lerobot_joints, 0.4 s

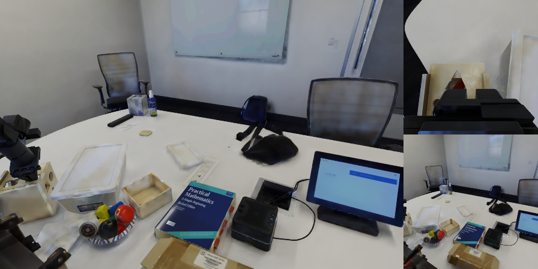R joints 39 128 79 -12 -6 -9, 355 302 112, 31 38 -87, 77 -64 -1, 0. Camera 118 -494 587, 78 42 -46, 47 -88 -2
{"j1.pos": 39.2, "j2.pos": 128.2, "j3.pos": 78.8, "j4.pos": -12.3, "j5.pos": -5.6, "j6.pos": -9.4, "grip.pos": 0}

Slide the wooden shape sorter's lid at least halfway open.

{"j1.pos": 39.3, "j2.pos": 130.5, "j3.pos": 78.7, "j4.pos": -2.0, "j5.pos": -7.6, "j6.pos": -7.4, "grip.pos": 0}
